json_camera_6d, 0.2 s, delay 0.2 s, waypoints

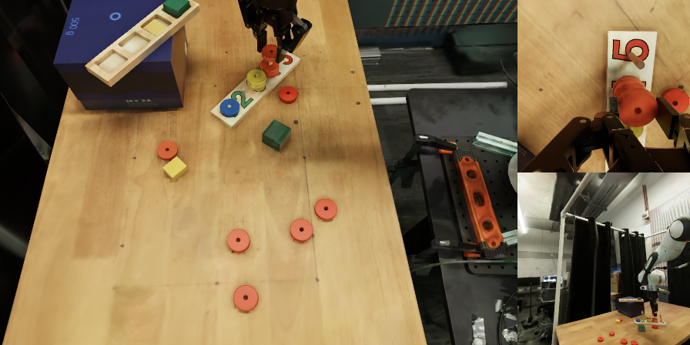R 24 -227 660, -1 45 89, 78 57 -27, 37. Camera 554, 0 -45 -89
{"arm": {"position": [0.024, -0.227, 0.660], "rotation": [0.629, -0.691, 0.356, 0.777, 0.566, -0.274], "gripper": 0.037}}

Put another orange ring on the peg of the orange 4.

{"arm": {"position": [0.024, -0.226, 0.664], "rotation": [0.630, -0.691, 0.355, 0.777, 0.564, -0.281], "gripper": 0.000}}
